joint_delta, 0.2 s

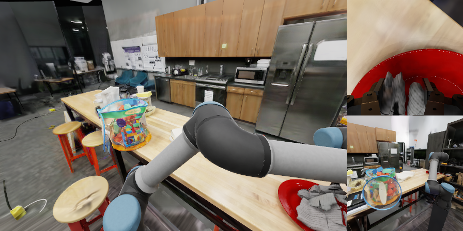R joints -244 -46 55 -99 -90 -1, 460 -648 62, 0 0 -100, -90 -44 0, 43. Camera -133 -303 588, 77 47 -43, 50 -87 -6

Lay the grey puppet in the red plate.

R503511500489500502460
